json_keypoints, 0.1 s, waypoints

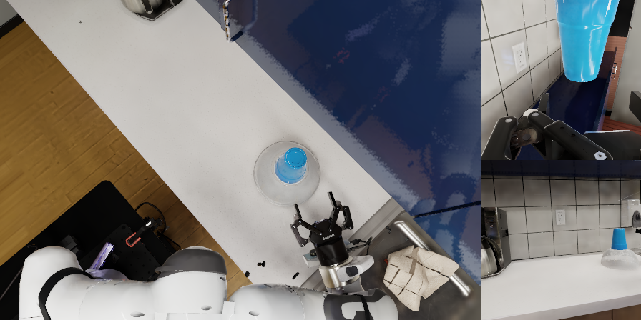R 576 -189 186, 39 91 16, -92 40 -2, 87. Camera 356 -176 1174, 15 18 -97, 74 -68 -1
{"arm": {"points": [529.6, -297.4, 166.6, 625.3, -209.8, 186.6, 527.4, -167.4, 184.6]}}

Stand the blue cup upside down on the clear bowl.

{"arm": {"points": [526.3, -296.5, 172.9, 620.6, -207.5, 194.3, 521.9, -166.9, 193.9]}}
